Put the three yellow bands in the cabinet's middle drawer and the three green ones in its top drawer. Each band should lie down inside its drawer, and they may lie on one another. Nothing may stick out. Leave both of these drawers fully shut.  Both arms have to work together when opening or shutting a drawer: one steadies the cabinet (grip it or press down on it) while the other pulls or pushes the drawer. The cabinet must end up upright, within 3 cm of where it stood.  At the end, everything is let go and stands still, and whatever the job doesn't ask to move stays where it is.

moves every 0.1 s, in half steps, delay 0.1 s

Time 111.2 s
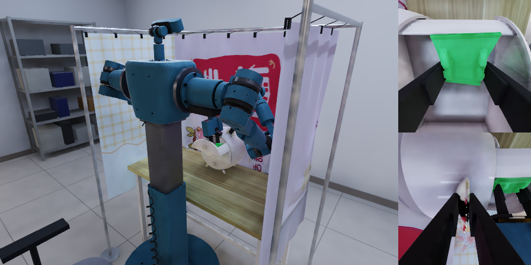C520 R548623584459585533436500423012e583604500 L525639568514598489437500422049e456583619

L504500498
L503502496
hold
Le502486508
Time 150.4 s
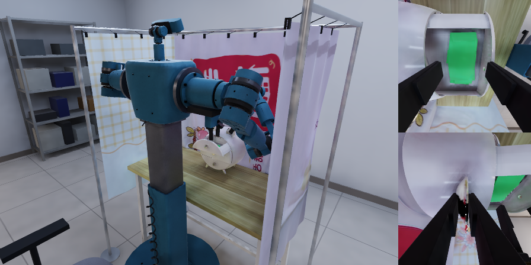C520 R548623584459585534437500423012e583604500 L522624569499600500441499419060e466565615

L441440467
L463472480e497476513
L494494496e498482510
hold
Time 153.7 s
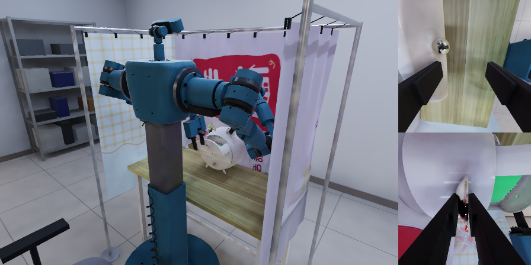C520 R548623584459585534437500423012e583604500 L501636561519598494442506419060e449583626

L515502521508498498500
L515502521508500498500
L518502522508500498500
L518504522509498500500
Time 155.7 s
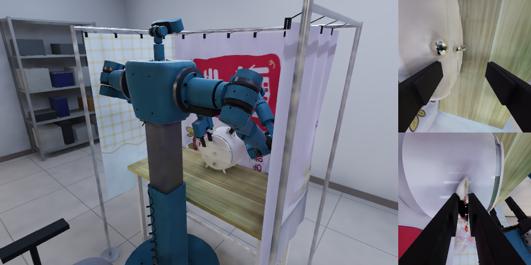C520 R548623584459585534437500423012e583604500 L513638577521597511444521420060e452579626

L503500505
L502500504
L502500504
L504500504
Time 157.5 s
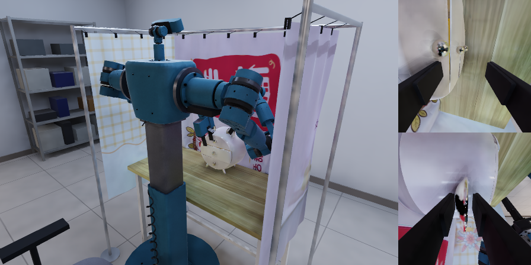C520 R548623584459585533437500423031e584604500 L515637579521597510444521419059e452578627

R515464486500500500533 L481450476
R517444485502500499517 L479446472
R514428484 L479446472
R508438489 L485456479
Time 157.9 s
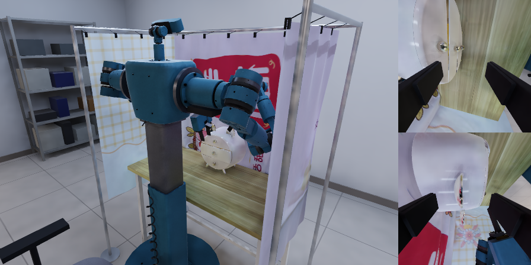C520 R550614581459585533437499422072e586601501 L511627575521597511445521419059e455573626

R504452494e497480521 L487466484
R503474496e494492514 L494482492
R498492501 L501496497
hold
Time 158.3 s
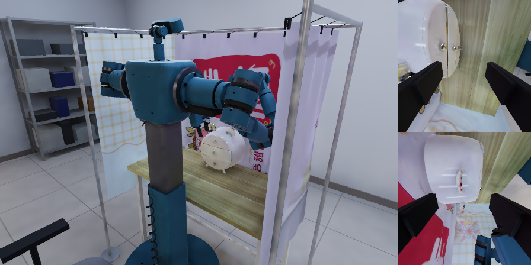C520 R551606579459585533437500422072e587597504 L508621572521597510444521420059e457570625

hold
hold
hold
hold
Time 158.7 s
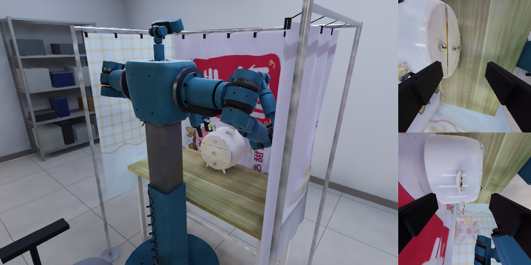C520 R551606579459585533437500422072e587597504 L508621572521597510444521420059e457570625

hold
hold
hold
hold
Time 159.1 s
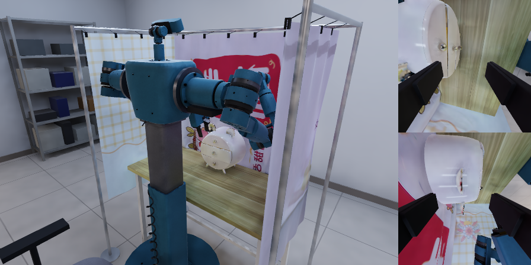C520 R551606579459585533437500422072e587597504 L508621572521597511444521420059e457570625

hold
hold
hold
hold
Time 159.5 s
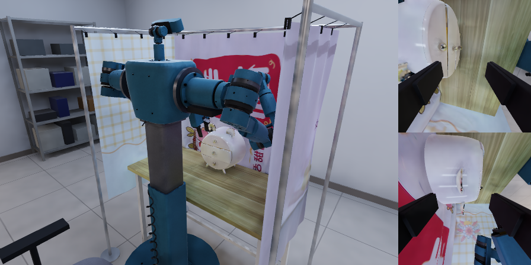C520 R551606579459585533437500422072e587597504 L508621572521597511444521420059e457570625

done
